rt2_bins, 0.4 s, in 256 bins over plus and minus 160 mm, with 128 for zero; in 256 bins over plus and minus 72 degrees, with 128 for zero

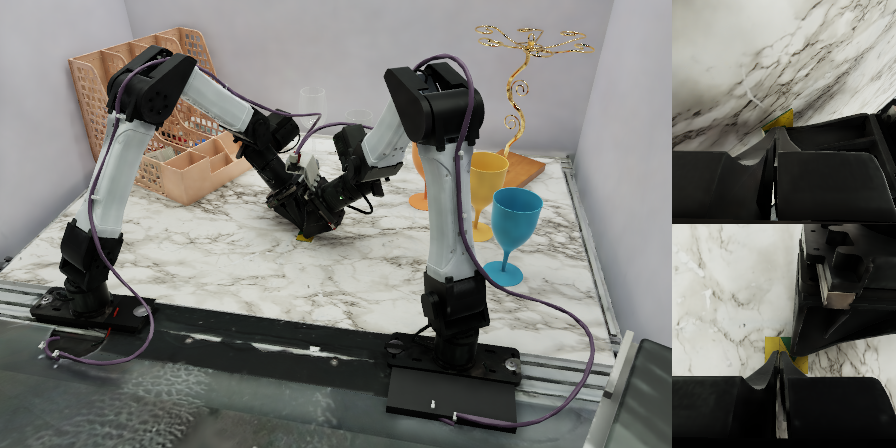R 292 -4 21, 5 79 -61, 100 -5 1, 0. L 317 10 17, -7 -63 -78, -9 -77 63, 0. Camera -641 -243 687, 81 16 -56, 19 -98 0

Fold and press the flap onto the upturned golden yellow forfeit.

0 125 124 136 129 126 128 255 128 140 141 128 126 131 255
